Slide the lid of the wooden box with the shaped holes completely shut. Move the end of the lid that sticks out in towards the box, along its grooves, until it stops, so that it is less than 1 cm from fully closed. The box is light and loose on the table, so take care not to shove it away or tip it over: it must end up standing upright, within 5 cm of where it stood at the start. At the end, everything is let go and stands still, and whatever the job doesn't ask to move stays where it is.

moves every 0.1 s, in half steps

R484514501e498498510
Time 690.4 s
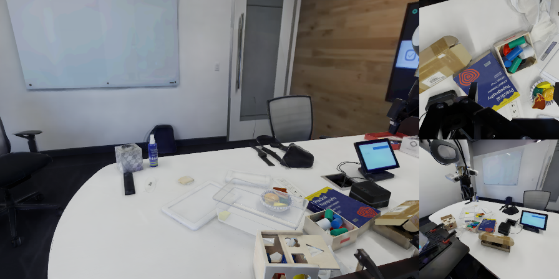C521 R648567431488599502401488499088e643459318

R443552503496500498500e493494534
R383608498493500495500e484490569
R323666479489500491500e467488607
R355640480490502492500e469490595
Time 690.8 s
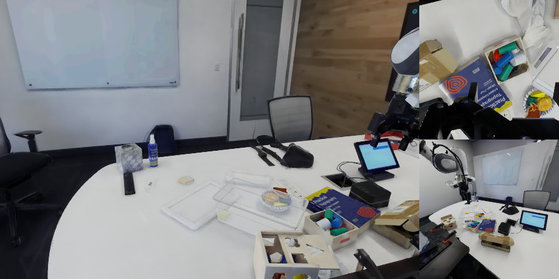C521 R636577430489599500401489498088e643458323

R344666446489502491500e454494611
R348678411491506490500e441502617
R344694368489506488500e424508622
R387646389491504490500e438510593
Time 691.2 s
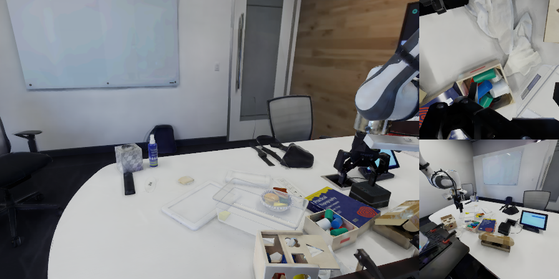C521 R609606415495600493400495497088e634458340

R413630379492504491500e435514586
R442602394495506491500e441516569
R458578411497508494500e452514551
R475548442499506496500e468510534
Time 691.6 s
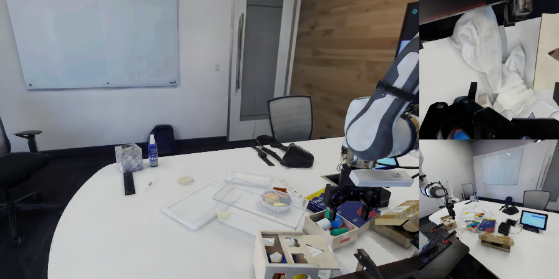C521 R599621399500599489400500497088e626459350

R487524474501506499500
R495506497503506500500
R494500503503506500500
R496498501
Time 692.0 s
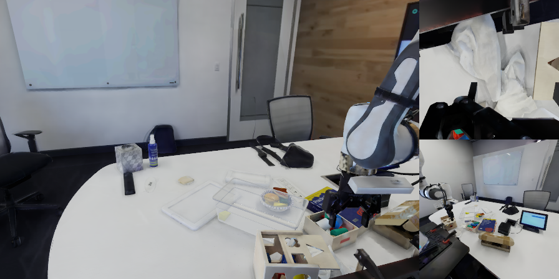C521 R599623397501599488400501498088e624460352

R496498501
R496498501
hold
hold
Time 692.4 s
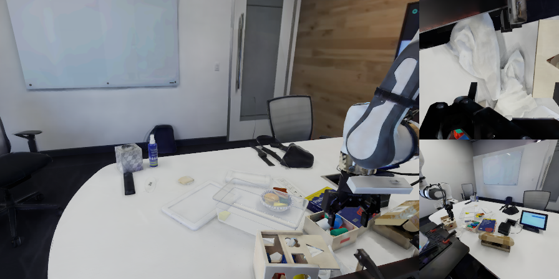C521 R598623397501599489400501500088e624460352

hold
hold
hold
hold
R501514499501498501460
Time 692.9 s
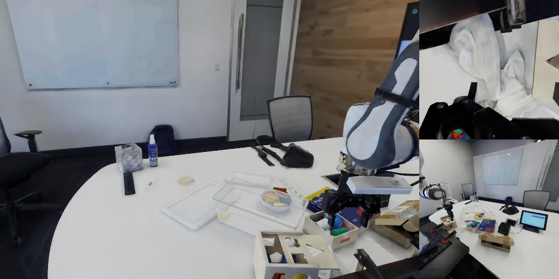C521 R598623397500599490400501500087e624460353

R500528497501500501460
R500550494499500501460
R500570492497500500460
R500584492497498500460
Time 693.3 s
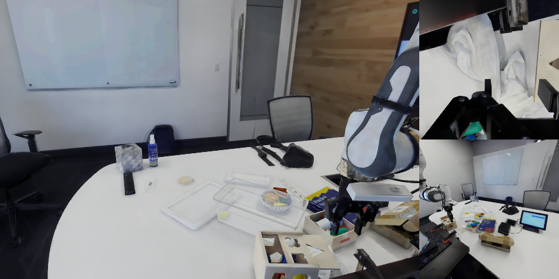C521 R598628396500600491400500502054e621462358

R500590494497496500460
R497586497497496500460
R494578503494496500460
R485562508496496501469
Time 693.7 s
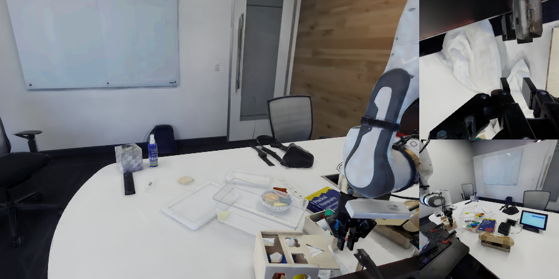C521 R598638393500600491400500502018e615468369

R478548512496496501478
R470532514497498500487
R464522514
R453514513
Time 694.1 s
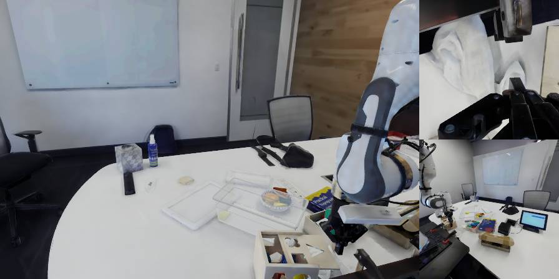C521 R594641394500600490400500501000e612472373

R446512508
R442510507
R443510505
R457512503
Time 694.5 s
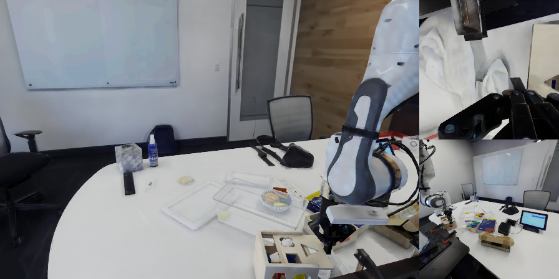C521 R585641394499600492400499500000e608473372

R463512504
R470512505
R473510506495500497500
R474510507
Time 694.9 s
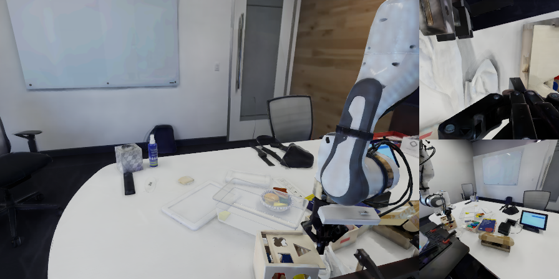C521 R581641394499600492400499500000e606473371

R481510506
R484510506495502497500
R484510506495502497500
R484510506495502497500
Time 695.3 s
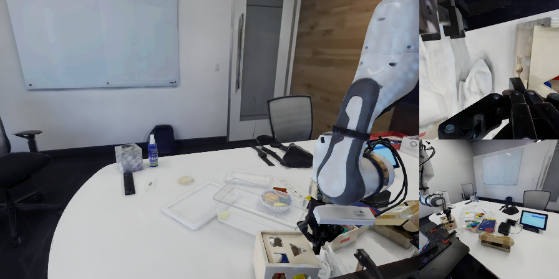C521 R578641394499600492400499500000e604473371

R484510506495502497500
R487510506495502497500
R493510507495502497500
R497510505495502497500
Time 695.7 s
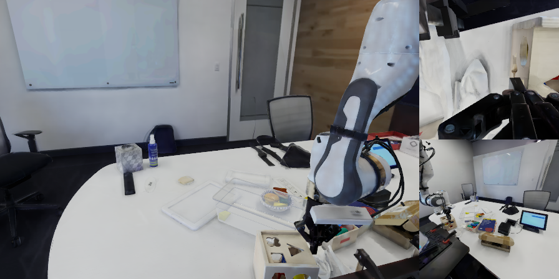C521 R576641394499600492400499500000e604474371

R498510507495502497500
R500510506495502497500
R500510506495502497500
R500510506
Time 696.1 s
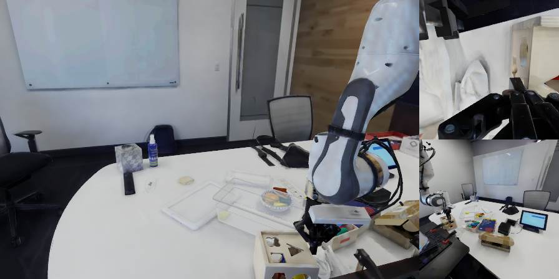C521 R576642394499600491400500501000e603474371

R500508506
R500504503
hold
hold
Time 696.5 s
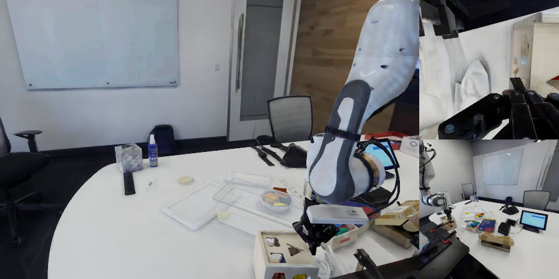C521 R576643395500599489400501502000e602475372

hold
hold
R511494501
R520492501
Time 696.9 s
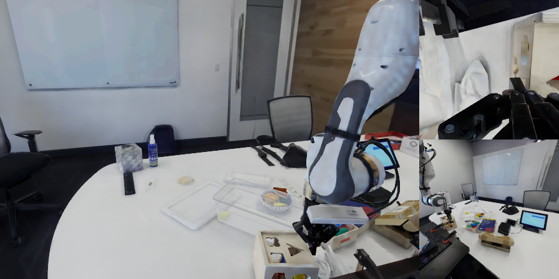C521 R576643395500599489400501501000e603475372

R534476502501498501522
R547460504500500500522
R555430504500500500540
R555404504501500501540
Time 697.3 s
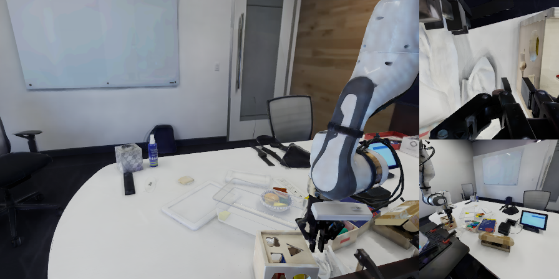C521 R579641396501599489400501501020e604473371

R548382503501500501540
R543372499501498501540
R537382496501498501540
R533398495503498500540
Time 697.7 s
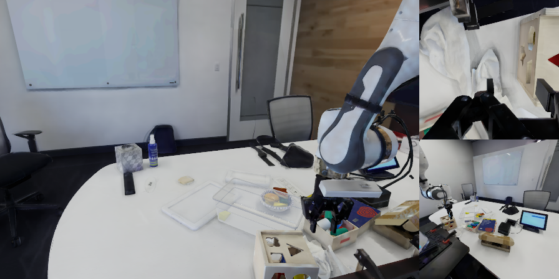C521 R583626399500599488400500500058e616464358

R529430490503500500534
R526458487504500499526
R525480489503502497517
R525492489503502497509
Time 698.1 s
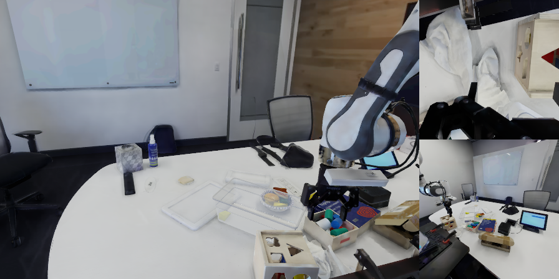C521 R583619398499599488400499499088e621460351

R522494491
R520494493
R517492495
R511492498
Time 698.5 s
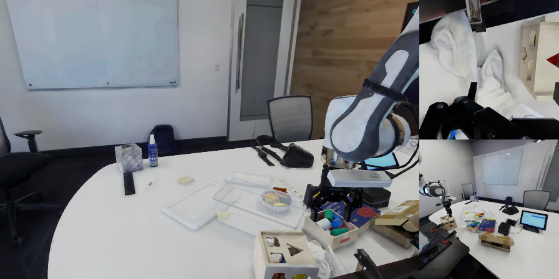C521 R586619397500599489400500500088e622460350

R506494500
hold
hold
R497502500
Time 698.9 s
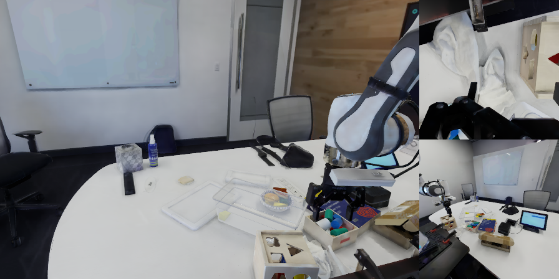C521 R587618397500599490400500500088e624459348

R497504500
R497504500
R496504501
R496504501
R496504501
R499504501
R499504501
R499504501
R499504501
R499504501
R500504503
R498502504
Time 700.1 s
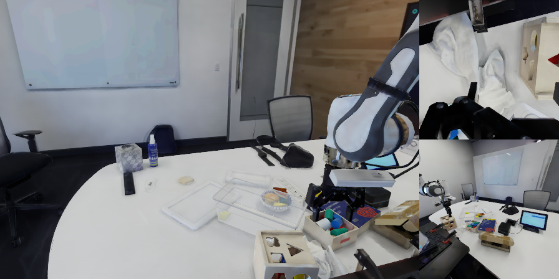C521 R586619397500599489400500500088e623459349

R498502504
hold
hold
hold
hold
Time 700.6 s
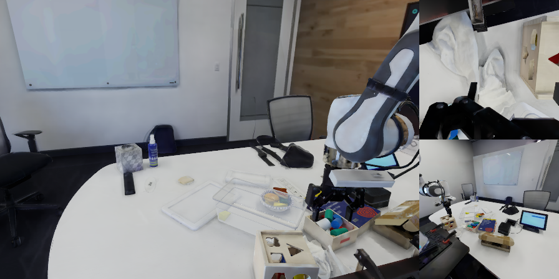C521 R586619397500599490400500500088e623460349

hold
hold
hold
hold
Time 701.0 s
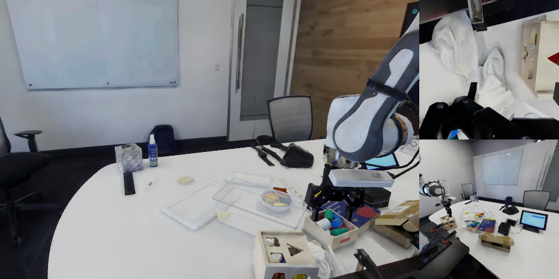C521 R586619397500599490400500500088e623460349

done
